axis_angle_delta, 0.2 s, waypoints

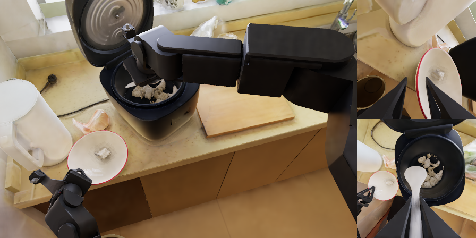R 585 32 270, 35 15 -93, 34 -94 -2, 16. L 464 284 52, 77 0 -64, 43 -74 52, 40. Camera 113 71 773, 54 -15 -83, -27 -96 0

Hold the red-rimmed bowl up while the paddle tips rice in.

right position: 1.5 -0.2 -5.7; rotation: 0.52 -0.52 -0.68 6.8; gripper: 0.0
left position: -1.4 0.1 1.6; rotation: 0.27 -0.94 0.22 1.0; gripper: 4.0
